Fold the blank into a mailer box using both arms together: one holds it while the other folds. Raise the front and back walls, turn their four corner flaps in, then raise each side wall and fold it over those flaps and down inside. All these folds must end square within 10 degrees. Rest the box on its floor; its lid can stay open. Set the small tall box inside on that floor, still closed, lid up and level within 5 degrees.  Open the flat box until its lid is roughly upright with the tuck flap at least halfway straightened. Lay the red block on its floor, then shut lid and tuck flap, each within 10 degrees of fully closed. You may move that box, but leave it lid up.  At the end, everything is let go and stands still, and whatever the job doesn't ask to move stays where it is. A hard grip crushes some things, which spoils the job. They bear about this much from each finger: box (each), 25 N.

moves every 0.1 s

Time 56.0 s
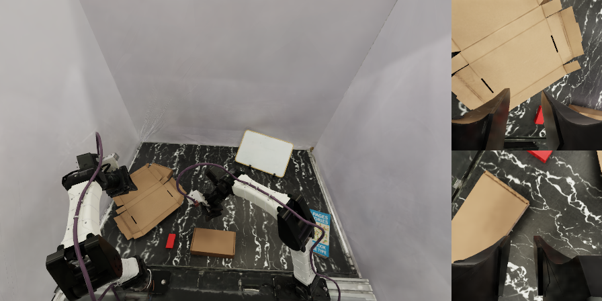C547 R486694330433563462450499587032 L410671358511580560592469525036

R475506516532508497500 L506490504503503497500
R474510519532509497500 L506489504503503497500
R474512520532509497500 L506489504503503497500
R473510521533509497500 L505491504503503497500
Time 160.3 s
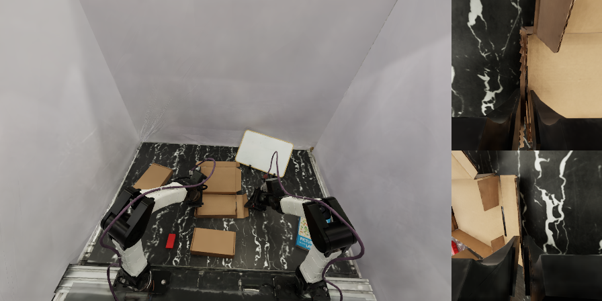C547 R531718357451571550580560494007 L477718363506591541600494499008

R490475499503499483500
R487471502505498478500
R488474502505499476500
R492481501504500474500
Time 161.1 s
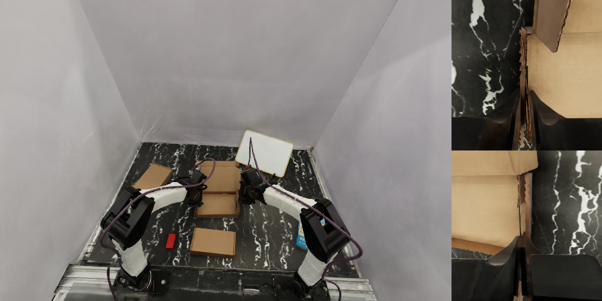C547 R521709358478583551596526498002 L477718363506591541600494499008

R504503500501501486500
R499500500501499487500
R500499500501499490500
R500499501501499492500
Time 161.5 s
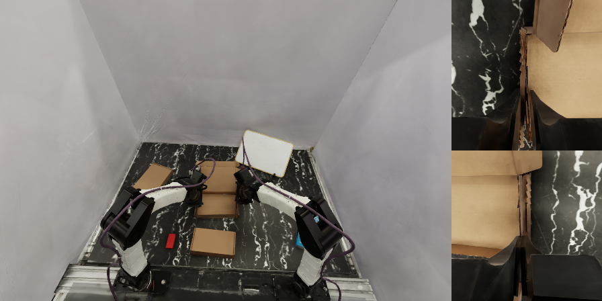C547 R520710358487585551599516499002 L477718363506591541600494499008

R500499501502500493500
R500499501502500494500
R500499501501499496500
R502499501
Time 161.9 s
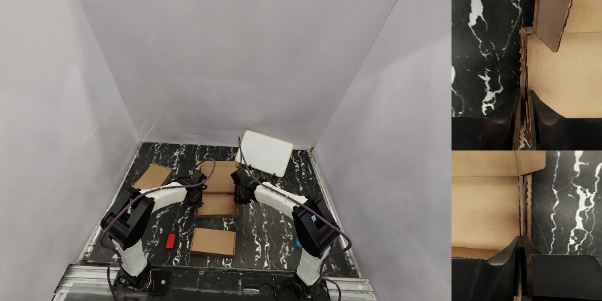C547 R519710358490585551599512499002 L477718363506591541600494499008

R503499502
R503499502
R502498502
R502498502
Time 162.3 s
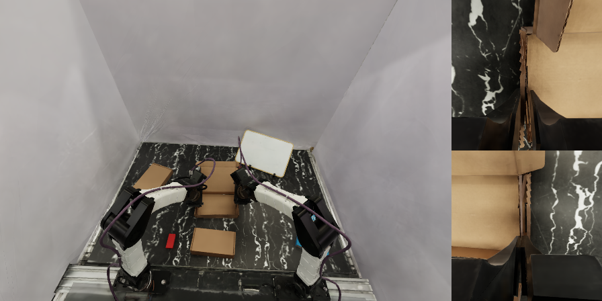C547 R520710358491586551599511499002 L477718363506591541600494499008

R502498502
R502499502
hold
hold
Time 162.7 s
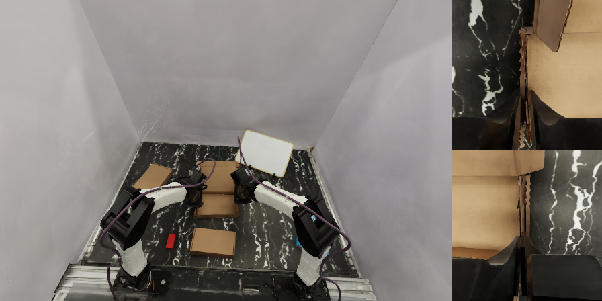C547 R520710358491586551599510500002 L477718363506591541600494499008

hold
R500500499500501500510
R501500498500501499510
R503496496498501498540
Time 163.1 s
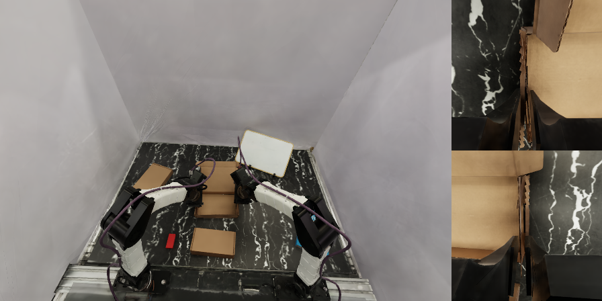C547 R520710358492586551600510500016 L477718363506591541600494499008

R505491495497501496535
R503477497496500496525
R502467499496499495500
R507467500497499496500
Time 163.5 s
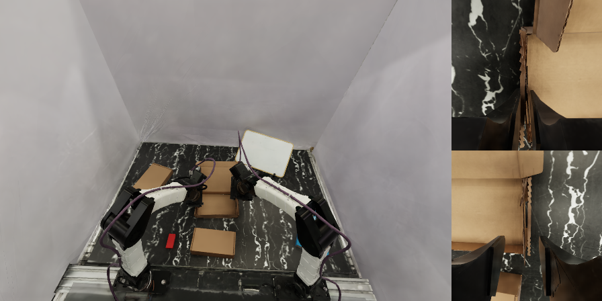C547 R520704359493586550600508500045 L477718363506591541600494499008

R515475499496499495500
R528495495496500495500
R534504496497500497500
R531517498
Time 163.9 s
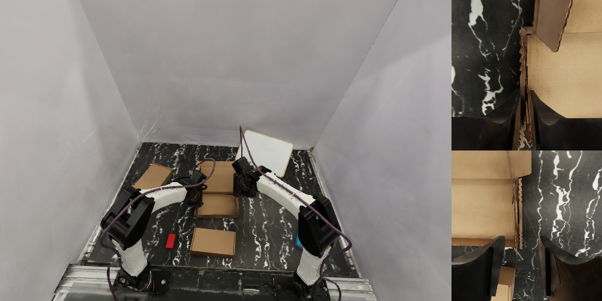C547 R526700360497588548600503500045 L477718363506591541600494499008

R524525496499501500500
R508528496
R498529497501499503500
R489522499501499503500
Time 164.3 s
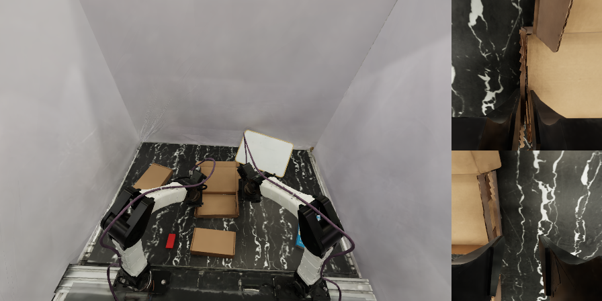C547 R531708358500589546600501499045 L477718363506591541600494499008

R482517500501499503500
R476514500501500503500
R471511499
R470509500501501503500
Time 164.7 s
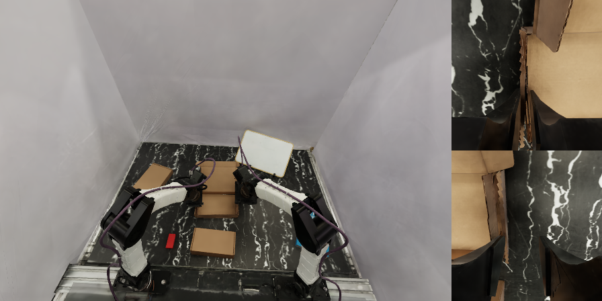C547 R526712357499589545600501501045 L477718363506591541600494499008

R472507504503501504500
R481506504503502504500
R487509503502502503500
R491511503502502503500
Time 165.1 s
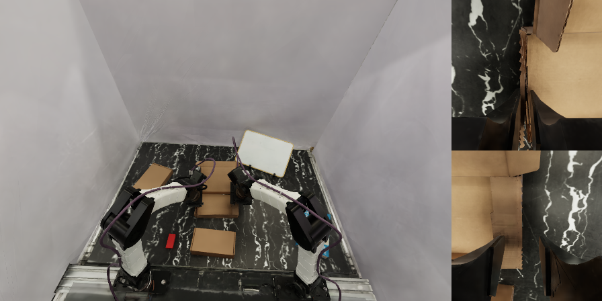C547 R521714358497588547600502502045 L477718363506591541600494499008

R492514502501502502500
R493514501
R495515498
R496515497
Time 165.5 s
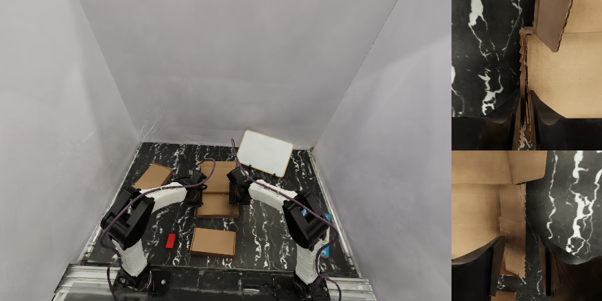C547 R520716359497588548600503501045 L477718363506591541600494499008

R497515496
R498516494
R499516493
R499514493
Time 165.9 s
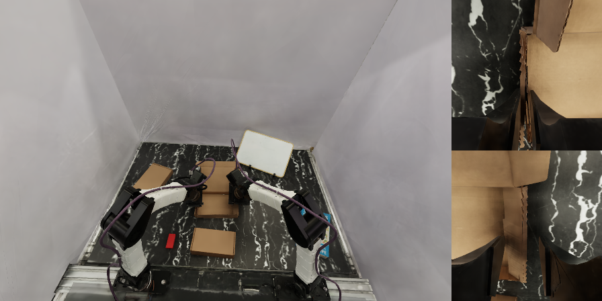C547 R520718360497588548600503501045 L477718363506591541600494499008

R499512494
R500511494
R500511494
R500509494
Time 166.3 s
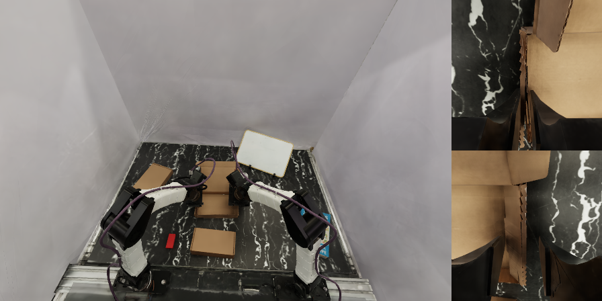C547 R520720359497588548600503500045 L477718363506591541600494499008

R499505497499501500494
R499501499499501500494
R500499500500500500488
R500499501500500500488
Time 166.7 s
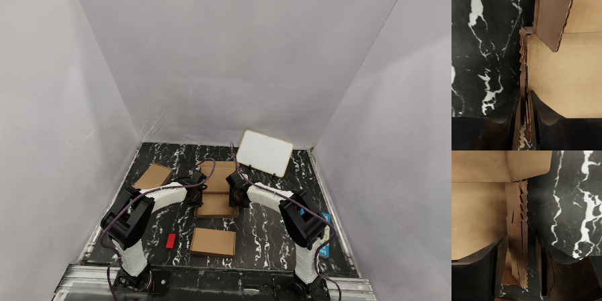C547 R519721358497588547600504500035 L477718363506591541600494499008

R500499501500500500488
R500499500500500500488
R500499500500500500488
R500499500500500500488
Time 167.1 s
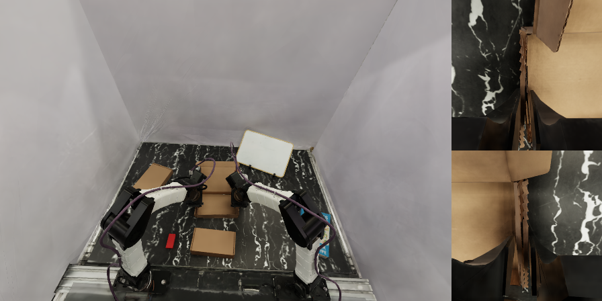C547 R519721358497588547600504500018 L477718363506591541600494499008

R500499500500500500489
R500499501500500500491
R500499500500500500495
hold
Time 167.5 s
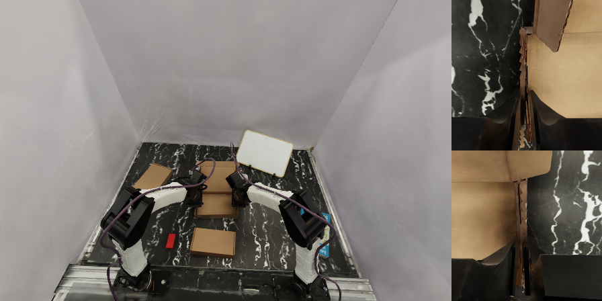C547 R519721358497588547600504500008 L477718363506591541600494499008

hold
hold
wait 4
R501500499499500499518 L499501499499500501518
R502500498499500499518 L499501497498500501518
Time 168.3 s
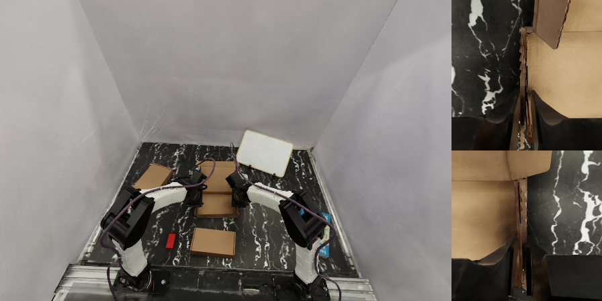C547 R519721358497588547600503500018 L477718363506591541600494499017

R503493497498500499515 L498494496498500501515
R503486496498500498500 L496488494497500502500
R501468499499499499500 L498470496498501501500
R498451502501498501500 L500451500
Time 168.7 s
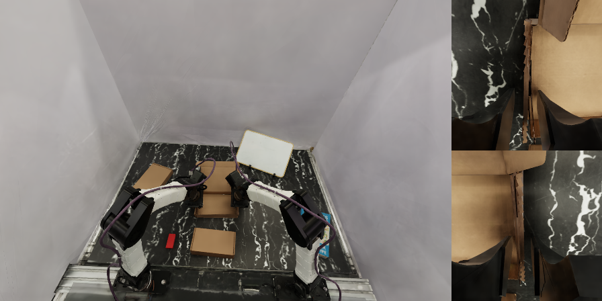C547 R520718357499590544600501499026 L477717361504592538600496499025

R496442502504495503530 L504439503504505498529
R496438498506491505530 L504437500506509496529
R498450487507485506521 L500455487505516496521
R499464479507479506500 L498471479504521496500
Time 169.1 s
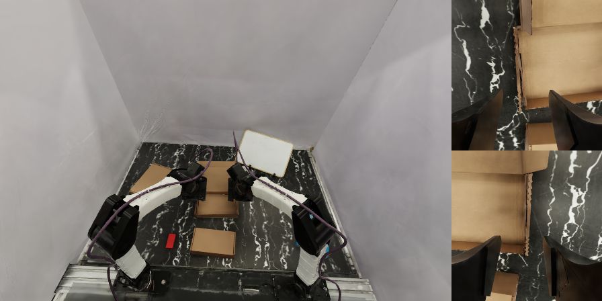C547 R519705358495587549600504504055 L478702363510589544599492494053

R500479471507475507500 L498484474504525496500
R500490467507472507500 L496493470504527495500
R497493469508470508500 L499494473506529494500
R493490473510469510500 L501492476508530493500
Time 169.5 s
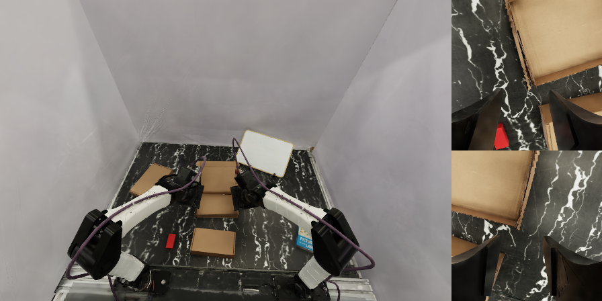C547 R523702346480585549596506528055 L475699352523587542595489470054

R491488474511469511500 L503490478510531492500
R491487474511469511500 L504490478510531491500
R491487473511468511500 L504491478510532491500
R491488473511468511500 L505491478509532491500
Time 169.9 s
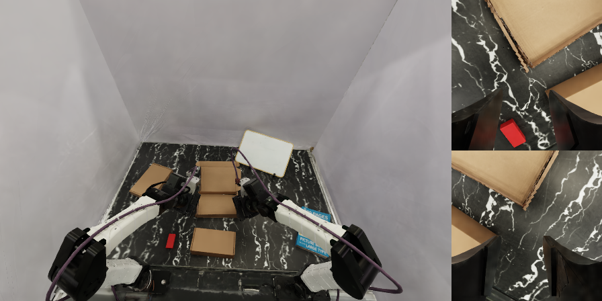C547 R525700337463579548585509551055 L474697343539583540583486447054

R492490471511468511500 L505492476509533491500
R493490471511468511500 L506492475509533491500
R493490471510468511500 L505493473509533491500
R493490471510468511500 L505493471509533491500
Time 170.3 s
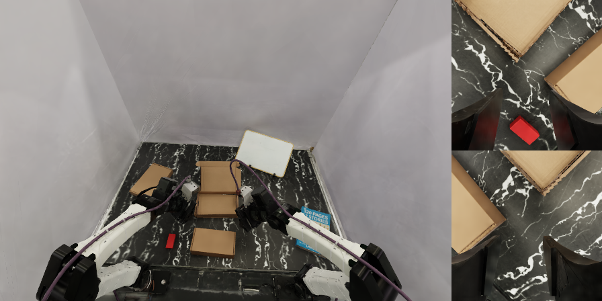C547 R526699327446573541568509573055 L472695336555576535566487426054

R494491470510468511500 L504494468508533491500
R495492468510468511500 L504495466507533491500
R497492468510468511500 L503495465506534491500
R498492469510468511500 L503496463506534491500
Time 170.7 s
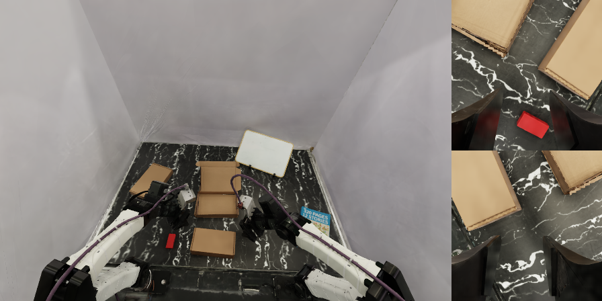C547 R526698319432566531546506589055 L470694328566571525544490411054

R499493469509469511500 L503496462506534491500
R500495467508469510500 L504496460506534490500
R499499470507473509500 L504495462506533490500
R498502473506476508500 L504494463506531489500
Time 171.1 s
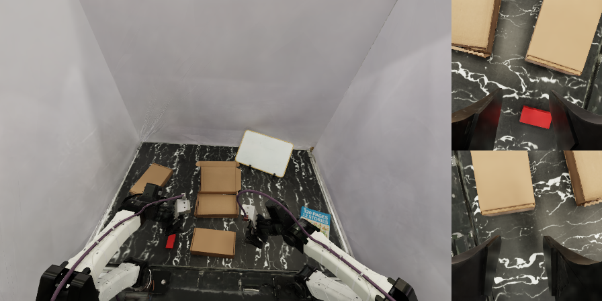C547 R527696312422559519523499597055 L466694320574567510517496402054

R496510479504482507500 L506497468505528489500
R495516484501487506500 L508501473504524489500
R495513490500491505500 L509500479502518490500
R492508494501493506500 L510503482500512491500
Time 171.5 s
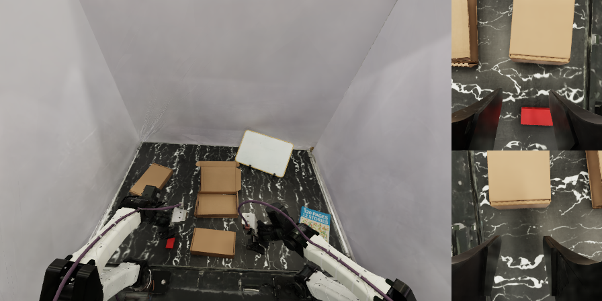C547 R528701309420559512514499599055 L465696315577564499497502400054

R491504497502494506500 L510504484498508492500
R492505496501494506500 L510507484497505493500
R493506496500495505500 L510506486496504493500
R493505495500495505500 L510504489497504493500
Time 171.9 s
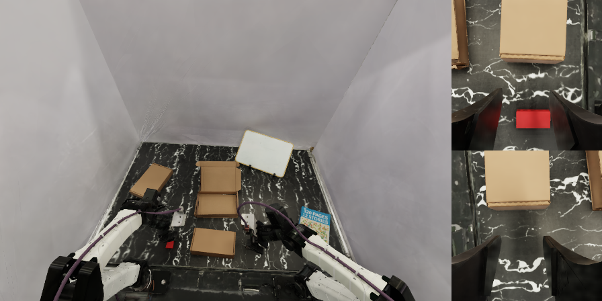C547 R528703309420558513514498599055 L465699313577563496495501400054

R493503495500495505500 L510501491498504493500
R494503495500495505500 L511501491498504493500
R493503494499495504500 L511502490497503493500
R494504494499495504500 L512502489497503493500
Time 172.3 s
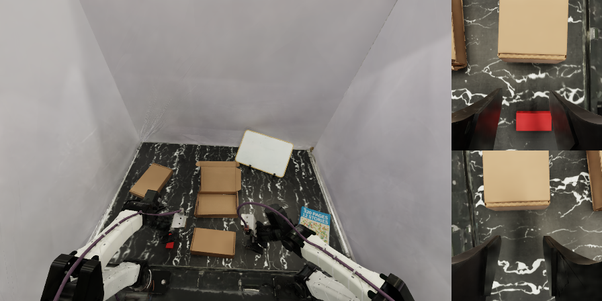C547 R528705309419558513514498599055 L465701312577563496494502400054

R494503493499495504500 L511500490496503493500
R494501493500495505500 L511497491496503493500
R494500494500495505500 L510495491496502493500
R494499494500495505500 L510494491496502493500
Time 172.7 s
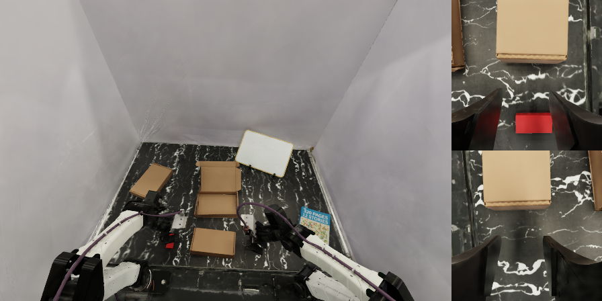C547 R527705309419558512514498599055 L465702312577563496493502400054

R494499494500495505500 L510494491497502493500
R495499494499496504500 L510494490496502493500
R496498496500497503500 L509495491496502494500
R497498498 L506496492497501495500
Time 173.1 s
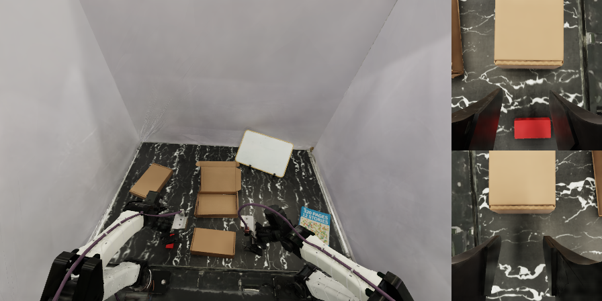C547 R526705308417555510511499599055 L467701311579560494492501400054

R499499499 L503497494497501497500
L501499496
L500499498
hold
